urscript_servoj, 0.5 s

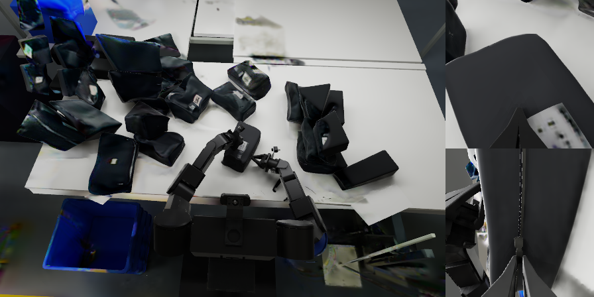R joints -19 24 26 -76 -110 -3 49, 479 -101 60, 40 89 -21, -8 -20 -98, 6. L joints 40 -6 -35 67 27 -22 -47, 574 -31 94, 50 -59 -63, -78 -63 -3, 0. Camera -149 20 1331, 47 3 -88, 6 -100 -1
servoj([-0.3365, 0.4198, 0.4536, -1.3310, -1.9160, -0.0547, 0.8492]) # right
rq_move(239) # right
servoj([0.6902, -0.1065, -0.6158, 1.1734, 0.4742, -0.3819, -0.8237]) # left
rq_move(255) # left

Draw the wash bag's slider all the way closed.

servoj([-0.5224, 0.3625, 0.4268, -0.9980, -1.9125, 0.0491, 0.9781]) # right
rq_move(255) # right
servoj([0.6670, -0.1160, -0.6246, 1.1507, 0.4727, -0.3828, -0.8358]) # left
